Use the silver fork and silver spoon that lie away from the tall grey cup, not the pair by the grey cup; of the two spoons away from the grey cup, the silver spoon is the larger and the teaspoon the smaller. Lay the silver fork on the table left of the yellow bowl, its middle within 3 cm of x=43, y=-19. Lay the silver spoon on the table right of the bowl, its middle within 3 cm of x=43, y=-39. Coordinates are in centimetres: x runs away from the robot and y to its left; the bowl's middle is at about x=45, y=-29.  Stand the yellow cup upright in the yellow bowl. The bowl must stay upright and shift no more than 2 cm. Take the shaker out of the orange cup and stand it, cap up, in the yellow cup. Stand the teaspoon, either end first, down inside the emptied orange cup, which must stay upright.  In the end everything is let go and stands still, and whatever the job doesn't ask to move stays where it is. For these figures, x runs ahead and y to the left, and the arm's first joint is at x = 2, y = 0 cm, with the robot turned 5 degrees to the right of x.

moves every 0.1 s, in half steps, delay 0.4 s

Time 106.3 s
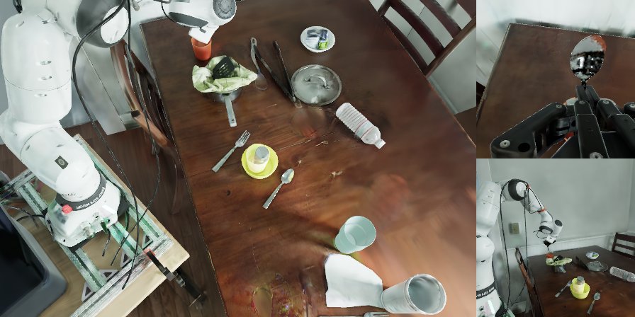C564 R462733501466570563588500547006e425618385

hold
hold
R498496498
R498496498
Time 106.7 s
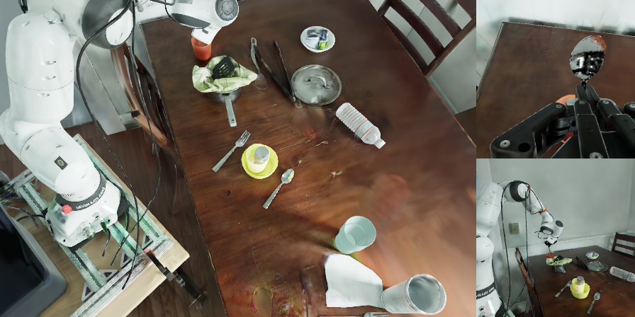C564 R465734502468570563589500545006e427619386

R498498496
R498498496
R498498496
R498498496
R498498496
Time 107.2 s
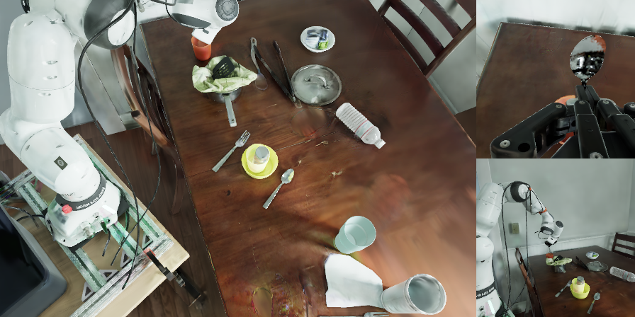C564 R465735502468570564589500545006e427620387

R498498496
R498498496
R498498496
R498498496
R498498496
R498498496
R498498496
R498498496
R498500496
R498500496
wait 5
